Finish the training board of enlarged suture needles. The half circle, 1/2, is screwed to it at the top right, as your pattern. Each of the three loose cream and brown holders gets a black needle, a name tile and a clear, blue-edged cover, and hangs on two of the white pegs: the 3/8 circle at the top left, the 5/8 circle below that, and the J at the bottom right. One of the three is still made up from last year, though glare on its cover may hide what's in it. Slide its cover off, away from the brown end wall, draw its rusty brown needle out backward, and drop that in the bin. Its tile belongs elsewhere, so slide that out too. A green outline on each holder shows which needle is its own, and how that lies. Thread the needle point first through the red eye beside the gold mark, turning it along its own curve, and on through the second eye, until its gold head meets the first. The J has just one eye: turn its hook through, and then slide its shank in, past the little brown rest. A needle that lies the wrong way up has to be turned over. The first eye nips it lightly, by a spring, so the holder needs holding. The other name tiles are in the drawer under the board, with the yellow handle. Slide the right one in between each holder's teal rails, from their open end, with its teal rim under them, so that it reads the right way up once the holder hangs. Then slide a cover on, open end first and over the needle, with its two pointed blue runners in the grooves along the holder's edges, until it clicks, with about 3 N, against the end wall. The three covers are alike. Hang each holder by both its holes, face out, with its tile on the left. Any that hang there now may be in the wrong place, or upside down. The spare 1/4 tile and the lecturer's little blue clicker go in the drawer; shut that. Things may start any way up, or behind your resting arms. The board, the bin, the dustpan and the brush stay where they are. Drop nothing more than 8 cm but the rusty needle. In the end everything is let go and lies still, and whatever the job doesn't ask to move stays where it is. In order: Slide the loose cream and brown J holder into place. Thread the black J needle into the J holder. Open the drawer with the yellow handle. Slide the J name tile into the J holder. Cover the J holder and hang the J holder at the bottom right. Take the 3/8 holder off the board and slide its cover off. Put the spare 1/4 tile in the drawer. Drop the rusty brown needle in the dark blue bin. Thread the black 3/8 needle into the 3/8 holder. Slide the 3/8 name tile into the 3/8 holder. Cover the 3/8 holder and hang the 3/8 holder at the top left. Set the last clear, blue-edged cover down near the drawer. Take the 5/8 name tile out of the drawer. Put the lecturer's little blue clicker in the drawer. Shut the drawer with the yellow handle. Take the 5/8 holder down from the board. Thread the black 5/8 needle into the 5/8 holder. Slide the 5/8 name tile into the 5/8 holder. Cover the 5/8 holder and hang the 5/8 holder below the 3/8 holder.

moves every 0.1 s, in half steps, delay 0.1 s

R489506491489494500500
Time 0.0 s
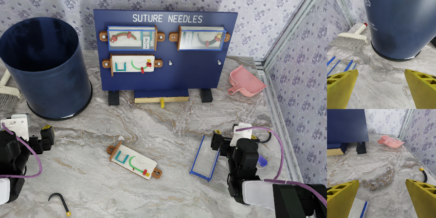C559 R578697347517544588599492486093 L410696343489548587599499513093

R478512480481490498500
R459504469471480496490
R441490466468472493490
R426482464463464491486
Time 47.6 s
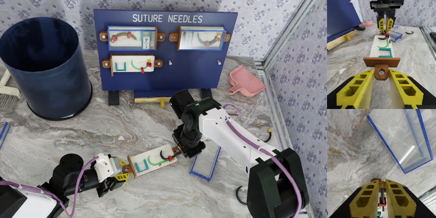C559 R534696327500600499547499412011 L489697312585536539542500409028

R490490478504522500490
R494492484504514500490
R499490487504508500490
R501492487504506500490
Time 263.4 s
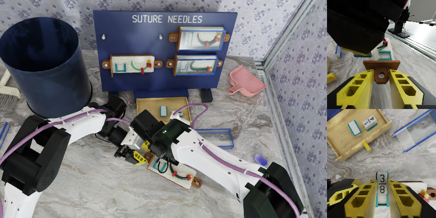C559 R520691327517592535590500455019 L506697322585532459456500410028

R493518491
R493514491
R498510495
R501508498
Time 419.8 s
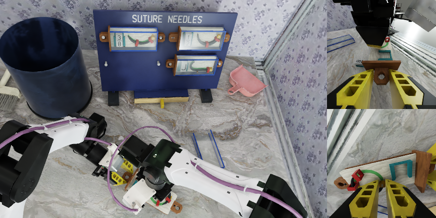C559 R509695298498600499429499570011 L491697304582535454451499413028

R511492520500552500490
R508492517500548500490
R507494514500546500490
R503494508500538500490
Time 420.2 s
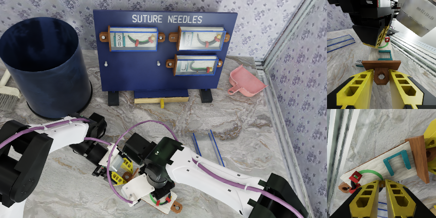C559 R510695299499600499448500585011 L491697305582535454451499413028

R501494507500534500490
R501494507502526501490
R501494507502518501490
R499494506502512501490
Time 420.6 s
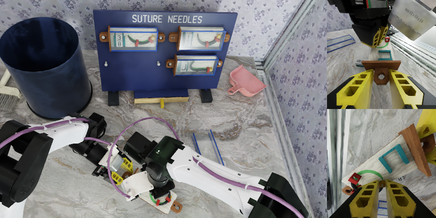C559 R511695299499600499458500591011 L491697305582534454451499413028

R498494506501510503490
R498494506501508503490
R498494506501506503491
R498494506
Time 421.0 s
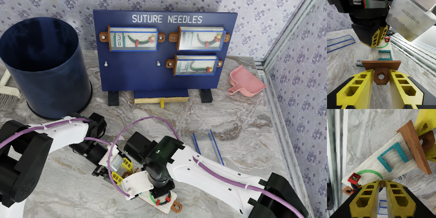C559 R511695299500600499460500592011 L491697305582534454451499413028

R497494503
R497494503
R497494503
R497494503
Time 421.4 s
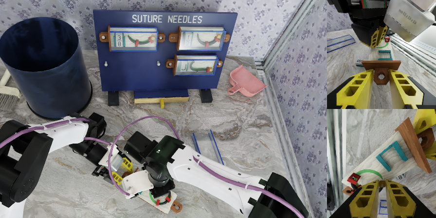C559 R511695300500600499462500592011 L491697305582534454451499413028

R495494502
R495494502
R495494502
R497494503
R497494503
R495494502
R496494500
R496496500
R496496500
R496496500
R496496500
R496498500
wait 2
R500496500500506500490
R504494500500512500490
R506494501500528500490
R510494502500542500490
R513494501500556500490
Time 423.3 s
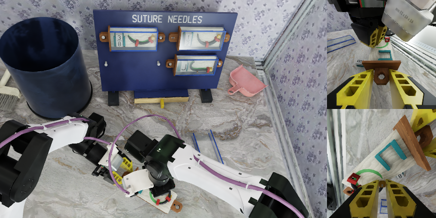C559 R512695300500600499469500595011 L491697305582534454452499412028

R517496501500564500490
R518498499500568500490
R519500497498572499490
R517502496497572501490
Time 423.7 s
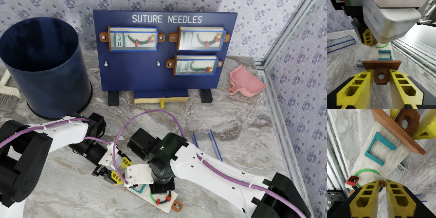C559 R514694301501600500492500600011 L491697305583533454452499412028

R518504494497574501490
R517506492499574502491 L498504499
R515506489499574502491 L498504499
R515508489499574502491 L498504499
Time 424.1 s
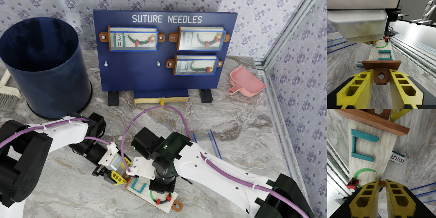C559 R516694301501600499524500597011 L491696305583533454452499412028

R514508487497574503491 L500504500
R514508487497572503491 L500504500
R513508484497572503490 L500504500
R513508484497572503490 L500504500
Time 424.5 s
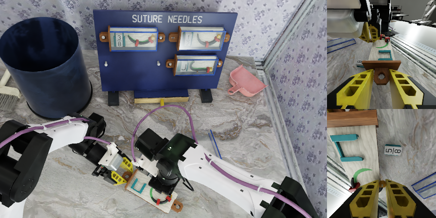C559 R518694300501600499554500584011 L491696305583533454452498412028

R511510483497572503490 L500504500
R510508481497572503490 L500504500
R510508481497572503490 L500504500
R509508480497572503490
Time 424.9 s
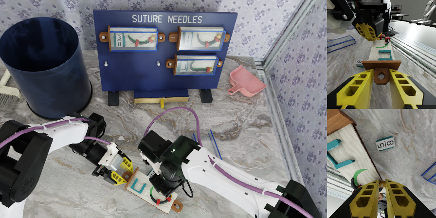C559 R520694299501600499578500562011 L491696305583533454452498412028

R507508479496572505490
R507508479497572503490
R505508478497572503490
R502508479497568503490
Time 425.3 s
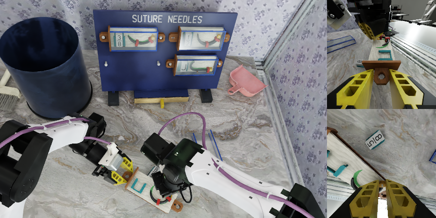C559 R522694297501600498596500529011 L491697305583533454452499412028

R502508479497564503490
R499506482498552504490
R498506484499544502490
R498506488501530503490
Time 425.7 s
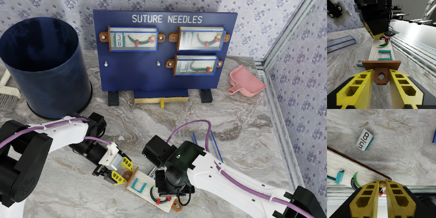C559 R522694295500600497600500502011 L491697305583533455452499412028

R498506490501518503490
R499506493501510503491
R499506493
R498506495
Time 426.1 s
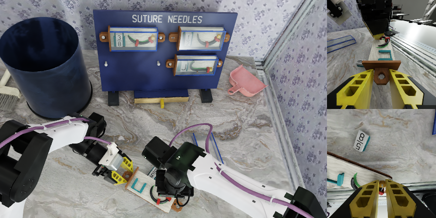C559 R522694294500600497600500495011 L491697305583533455452499412028

R498506495
R498504495
R498502495
R497502497
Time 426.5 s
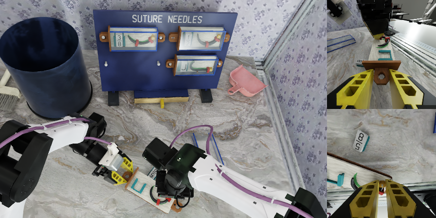C559 R522695294499600498600501494011 L491697305582534454452499412028

hold
hold
R498500499499498502514
R498500499499498502512
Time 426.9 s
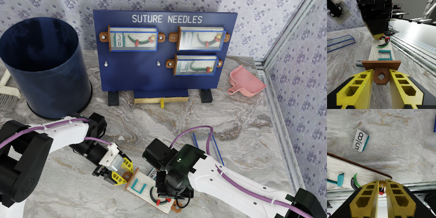C559 R522695294499600498600501493012 L491697305582535454452499413028

R498500499500498500510
R509504508 L503486499494496493490
R514508513503502493500 L505480498492496492490
R513508514503502493500 L505480498491496492490
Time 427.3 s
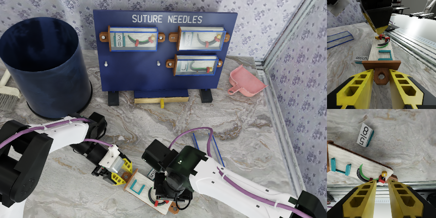C559 R520694292495600496600505495022 L490700305580540454450500413028

R513508510494504493500 L505480498493496491490
R512508507483504495500 L505480498492496492490
R512508507474506495500 L505484498494496493490
R510504507467504497500 L503486499495498496490
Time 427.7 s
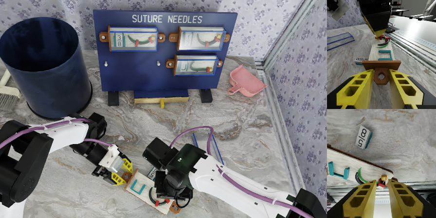C559 R521695293496600494600504493022 L491699305581537454451500413028

R509500499470500498500 L500490500
R509500495475498498500 L500492500
R507498488481496498500 L500494500
R508498486484498497500 L500496500
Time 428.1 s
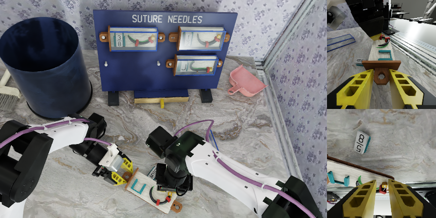C559 R521695296495599485599504490022 L491698305582535455452499412028

R508498486486498496500
R507500488489500495500
R508500491489500495478
R508500492491500496478
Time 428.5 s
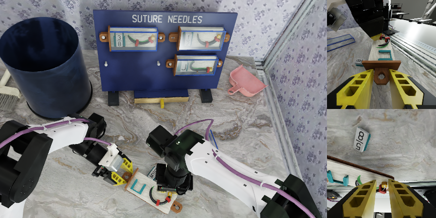C559 R522695295496598481600502491011 L491697304582535454452497412028

R500500496494500499491 L502500505
R500498496498500499491 L502500505
R500498496497500501491 L502500505
R500498496 L500500504
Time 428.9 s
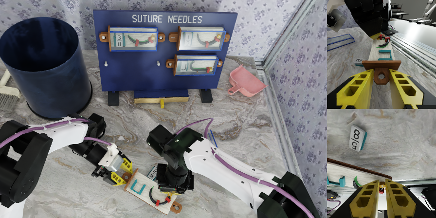C559 R522695295496598479600502491011 L491697304582535454452497412028

R500500496 L500500504
R500500496 L501500503
R500500496
R500500496
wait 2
R500500496500506500491
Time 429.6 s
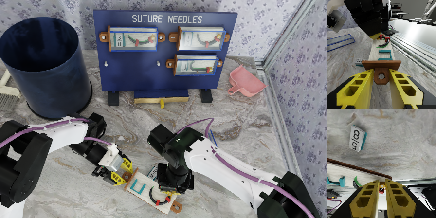C559 R522695295496598479600502490011 L491697304582535454452498412028

R499500493500512500491
R498500490499522502491
R499500487499530502491
R498500484499536502491
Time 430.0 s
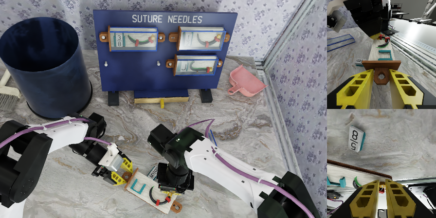C559 R522695294495597478599501484011 L491697305582535454451498413028

R496496483501538503491
R494496482501540503491
R494496482501540503491
R494496482499536502491
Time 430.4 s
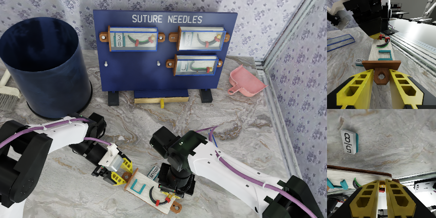C559 R522695293492597479594501467011 L491697304582535454451499413028

R493496482499532502491
R494496484502522501491
R493498486501512503491
R493498486501506503491
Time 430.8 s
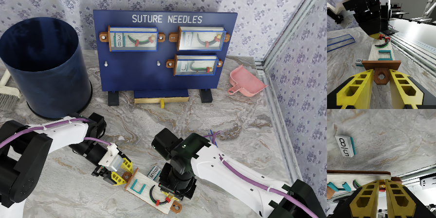C559 R522695292491597480590500457011 L491697304582535454451499413028

R492498488501506503491
R492498488501506503491
R492498488501506503491
R491496490501504503491
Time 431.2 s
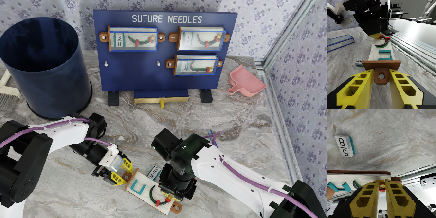C559 R522695292491598480590500456011 L491697304581535454451499413028

R491498490
R493498495500500504491
R496498500500496504491
R496498500500496504515
R496498500500496504515
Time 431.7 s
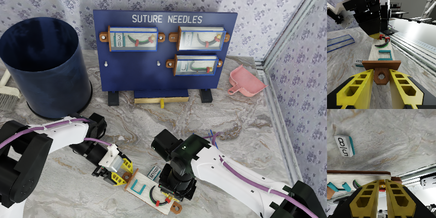C559 R522695292491598480590500456011 L491697304581535454451499413028

R496498500500496504512
R502500505
R505500509507496499500 L500500496
R507502509508496497500 L500500496
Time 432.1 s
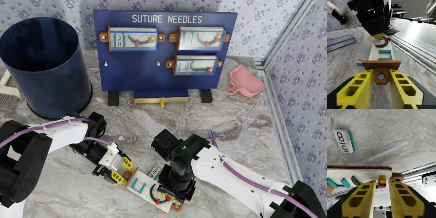C559 R521695291488597477590501456024 L491697305582535455452500412028

R512482512506498496500 L500500496
R519464512504498495500 L500500496
R516438513504498495500 L500500496
R512416514505498498500 L500500496
